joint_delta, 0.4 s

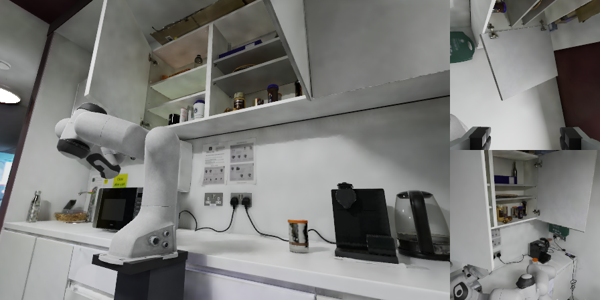R joints -49 -76 95 -94 -47 42 44, 152 400 525, -20 -88 43, -26 47 84, 59. Camera -517 -570 158, 82 51 25, 52 -85 3

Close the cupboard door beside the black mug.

R563473537463201598263502
